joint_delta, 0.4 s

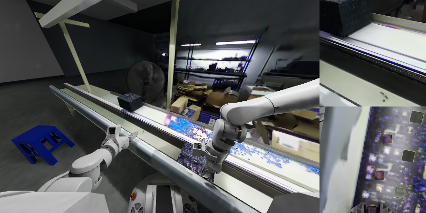R joints 47 -61 -144 -142 96 -60 -20, 128 -225 132, 0 0 -100, 92 -38 0, 13. L joints 110 0 -2 -162 -1 60 -1, 311 239 256, 89 0 -46, 0 -100 0, 118. Base. Camera -116 26 709, 86 0 -51, 0 -100 0

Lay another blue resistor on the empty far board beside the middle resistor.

R516495502499511493506511 L500500500500500500500501 B500500500
